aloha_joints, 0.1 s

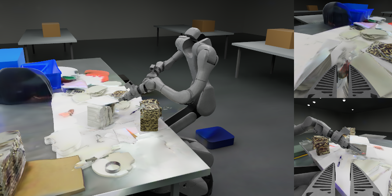R joints -155 -44 40 -102 54 36 59, 232 -355 147, 68 68 -28, 71 -71 -1, 46. L joints 47 11 57 -106 -39 48 24, 513 -256 69, 59 -61 -53, -72 -70 1, 33. Camera 965 1685 821, -32 -88 -34, -94 34 0
[0.820, 0.194, 0.992, -1.844, -0.688, 0.833, 0.415, 0.28, -2.699, -0.762, 0.706, -1.777, 0.945, 0.632, 1.028, 0.39]

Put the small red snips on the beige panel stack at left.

[0.836, 0.187, 0.958, -1.921, -0.732, 0.919, 0.482, 0.25, -2.699, -0.762, 0.706, -1.777, 0.945, 0.632, 1.028, 0.38]
